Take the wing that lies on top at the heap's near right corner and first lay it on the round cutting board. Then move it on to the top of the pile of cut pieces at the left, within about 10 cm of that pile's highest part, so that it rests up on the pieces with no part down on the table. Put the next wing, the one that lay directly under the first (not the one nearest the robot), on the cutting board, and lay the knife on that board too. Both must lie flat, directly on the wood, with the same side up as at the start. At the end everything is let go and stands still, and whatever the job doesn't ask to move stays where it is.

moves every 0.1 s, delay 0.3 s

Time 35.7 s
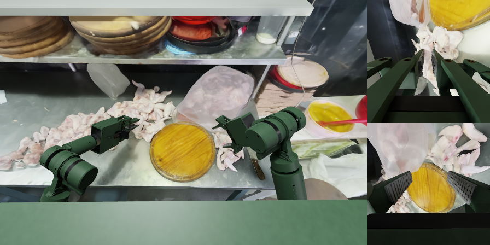C556 R535657338475588540548547426074e571632252 L449653356532562572476579443015e403642234 E500555

R463508506502496502500 L445500507501504501490
R463509508502496502500e505499508 L445503506500504501490e437479494
R463509509503496503491e509500510 L444505505500504500490e438474493
R466509511504497504491 L445505505500504501490
R466511512503497504484 L451507505499503501490
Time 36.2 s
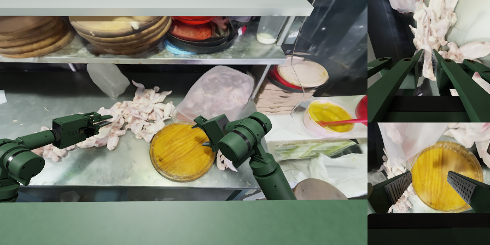C556 R514661342468585542552553433074e570631252 L420653359537561570472579446015e375638235 E500555

R467511512503497504493 L460507506500503500490
R468511514504497504486 L469510506
R468512515503497504492e507497515 L475513506
R469512515503497504485e507496518 L486511504
R472512517503498504492 L493510503
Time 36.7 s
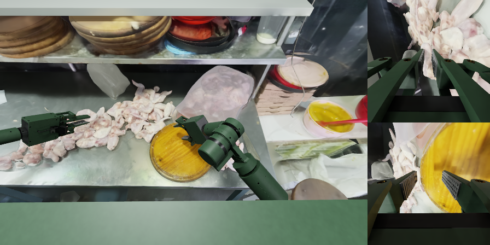C556 R495665350459578547552563442054e571631256 L395657362541561567469579448015e352627232 E500555

R476510513502498503489 L497505502500500500514
R483509508501499502500 L500500501500500500512
R491505504 L501498501500500500523
R500503499e510500508 L501497501500500500515
R502503498e510501508 L500498500500500500509
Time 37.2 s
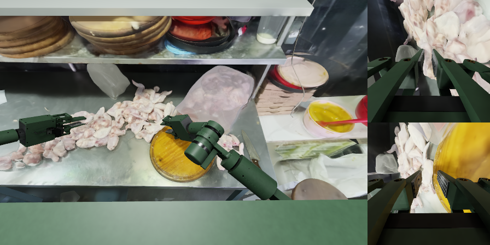C556 R479669359451571550550570449033e571628262 L389661364541561567468579447019e351625232 E500555

R503503499
R501503499
R501503499
R501502499
hold
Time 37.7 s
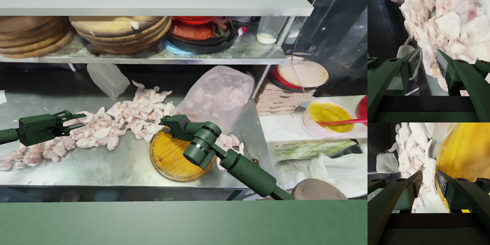C556 R477670360450571550550571450031e572628264 L390661365541561568468579448037e351625232 E500555

hold
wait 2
R496505503500498500500 L497493495
R491512507 L494486490
R489511509500498500500 L492484488
R489507509 L492484487
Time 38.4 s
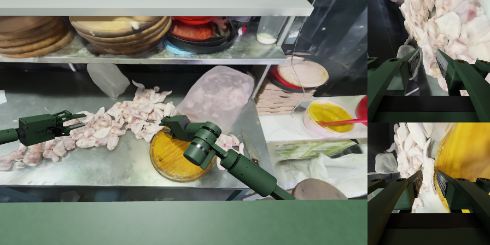C556 R477671360450571550550570449031e572627264 L389660364541561568468579448037e350625232 E500555

R490503510 L492484487
R490501510e498489515 L492484487
R491500508e500490515 L492485488
R494501508 L493485488
R495503505 L496492494
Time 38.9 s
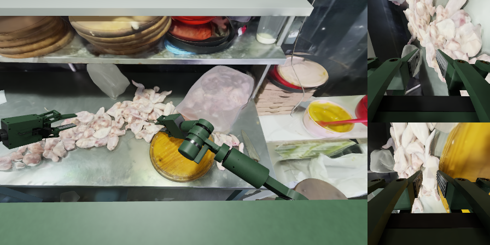C556 R471675364449571548551570450031e569624269 L385651357541561567468579448037e347622227 E500555

R496504503 L499498499
R497504503
R497504503e502495507
R497504503e503495508
R498504504
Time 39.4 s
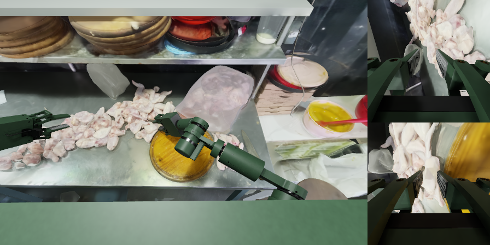C556 R469677368449571548551570450031e568620273 L383647354541561568468579448037e346620224 E500555

R499503501501500500488
R501501499500500500488
R501501499500500500481
R501501499500500500485
R501501499500500500480e506499506
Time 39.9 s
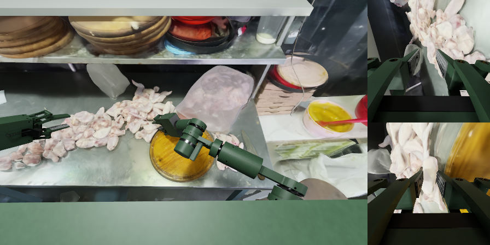C556 R468680368449571549551571451026e569619275 L383647354541561568468579448037e346620224 E500555

R501501499500500500481e507498507
R502501500500500499481
R501500500500500500481
hold
hold
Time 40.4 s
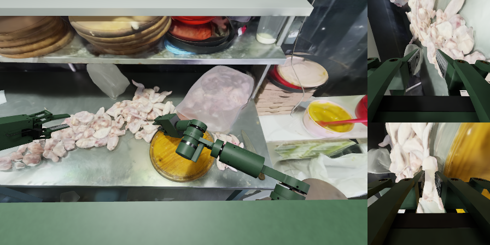C556 R468680368449571549551571451020e570619277 L383647354541561568468579448037e346620224 E500555

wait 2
R502495499
R505490497
R506489496
R506489497
R511489495
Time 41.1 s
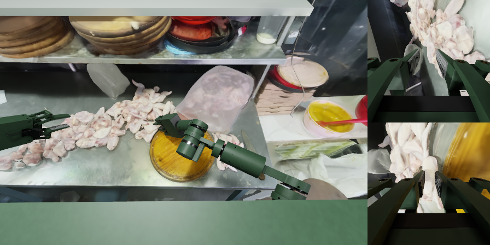C556 R469679368449571549551570451020e572620277 L383647354541561567468579448037e346620224 E500555

R515489493
R519491491
R523493489
R521495490
R518496491
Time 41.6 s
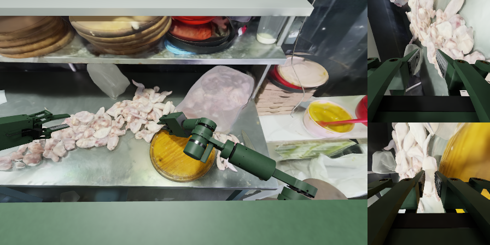C556 R475674364449571549551570451019e578623275 L383647354541561567468579448037e346620224 E500555

R510497495
R502499499
hold
hold
hold
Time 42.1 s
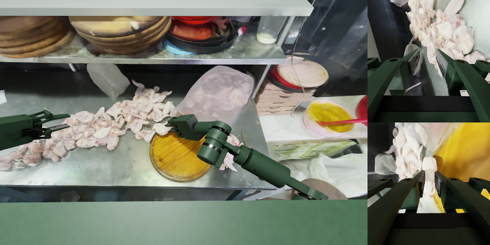C556 R484672360449571549551571451019e586628271 L383647354541561567468579448037e346620224 E500555

hold
R506498493500502500490
R512498487500504500490
R515498482500506500490
R517498479500507500490
R515500481500506500490
R513502484500505500490
R507506491
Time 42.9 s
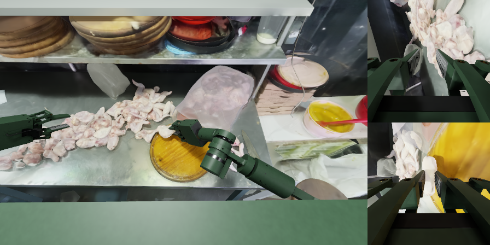C556 R489671354453571552547571447019e588632265 L383647354541561567468579448037e346620224 E500555

R502509497
R501505499499500500514
R500500500499500500505
R500499501500500500515
R500499500501500500510
